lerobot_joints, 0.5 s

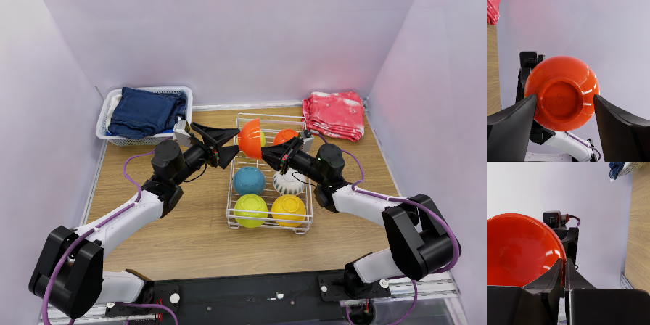R joints 21 83 35 51 -30 94, 333 -53 260, 63 78 4, -2 7 -100, 5. L joints -29 79 45 36 18 -95, 334 21 315, 68 -74 4, 2 8 100, 66. Camera -134 25 896, 56 -3 -83, -6 -100 0
{"right_j1.pos": 20.8, "right_j2.pos": 82.9, "right_j3.pos": 34.9, "right_j4.pos": 50.7, "right_j5.pos": -30.1, "right_j6.pos": 93.8, "right_grip.pos": 5, "left_j1.pos": -29.4, "left_j2.pos": 78.7, "left_j3.pos": 45.3, "left_j4.pos": 36.2, "left_j5.pos": 18.2, "left_j6.pos": -95.0, "left_grip.pos": 77}

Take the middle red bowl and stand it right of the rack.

{"right_j1.pos": 20.3, "right_j2.pos": 82.9, "right_j3.pos": 35.2, "right_j4.pos": 51.1, "right_j5.pos": -30.9, "right_j6.pos": 93.7, "right_grip.pos": 0, "left_j1.pos": -28.8, "left_j2.pos": 78.3, "left_j3.pos": 45.0, "left_j4.pos": 35.9, "left_j5.pos": 18.7, "left_j6.pos": -94.8, "left_grip.pos": 78}
